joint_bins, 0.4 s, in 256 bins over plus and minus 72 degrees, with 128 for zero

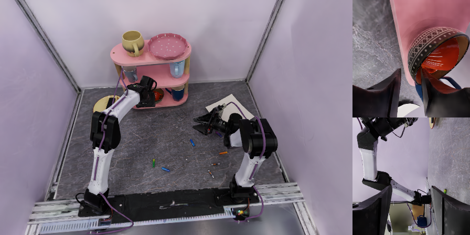R joints -3 105 28 73 -62 87, 330 -153 142, 50 87 -1, -2 0 -100, 61. L joints -25 134 119 -49 -13 -111, 527 68 88, 48 1 -88, 88 -2 48, 29. Camera -176 -25 925, 57 -3 -82, -7 -100 -1

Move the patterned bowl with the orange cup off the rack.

128 128 128 128 128 128 185 128 128 129 128 128 128 84
